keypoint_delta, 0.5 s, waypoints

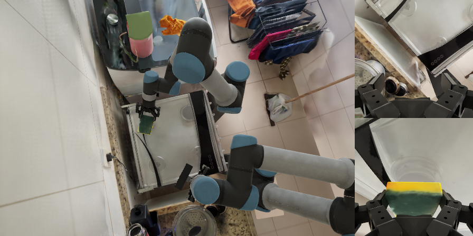R -174 1314 256, -15 78 -61, 98 4 -19, 72. L 81 960 -79, 0 100 0, 47 0 88, 85. Camera 1273, 0 98 19, 100 0 0

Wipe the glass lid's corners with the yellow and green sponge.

R497498536539503493461500508
